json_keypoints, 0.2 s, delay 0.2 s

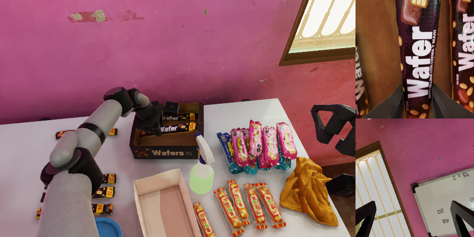R 281 -266 415, 92 2 -39, 12 93 34, 89. L 566 55 58, -10 -37 -92, -97 26 0, 31. Camera 11 62 778, 64 -8 -77, -13 -99 0
{"right": {"points": [170.4, -268.5, 462.1, 274.1, -317.1, 396.8, 287.5, -215.2, 433.4]}, "left": {"points": [577.8, 98.8, 168.9, 541.3, 61.4, 58.0, 590.4, 48.2, 57.9]}}

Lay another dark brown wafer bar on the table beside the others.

{"right": {"points": [170.3, -270.3, 460.2, 274.0, -318.8, 394.9, 287.4, -216.9, 431.5]}, "left": {"points": [578.1, 108.4, 165.5, 541.7, 68.3, 55.8, 587.6, 56.4, 55.2]}}
